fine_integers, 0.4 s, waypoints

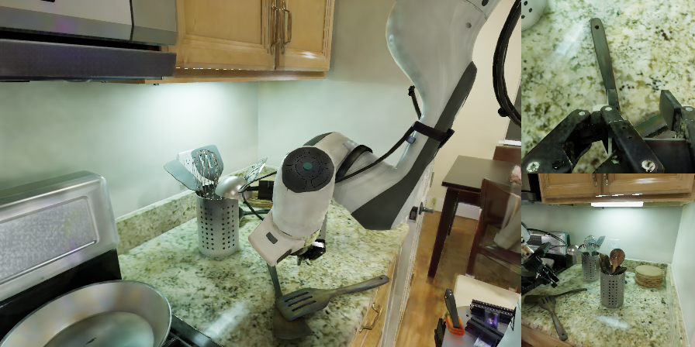R 446 55 97, 36 -46 -81, -82 -57 -4, 45. Camera 131 558 495, 59 -75 -32, -78 -62 1
44586,5517,9665,24442,-13028,8214,4520

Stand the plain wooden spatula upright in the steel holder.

45696,6519,6170,25999,-10394,8239,3843
